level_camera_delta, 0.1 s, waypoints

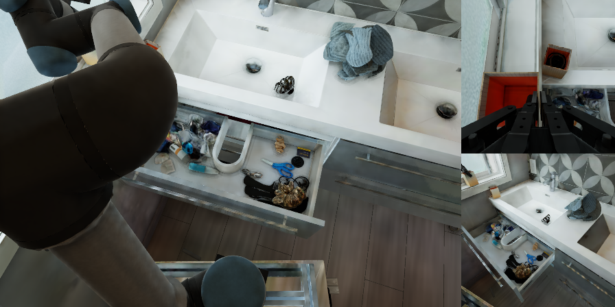R -375 603 646, 15 87 47, 95 0 -30, 4. Camera 814, -2 90 44, 100 2 0

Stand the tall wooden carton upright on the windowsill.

R500489498500501501518
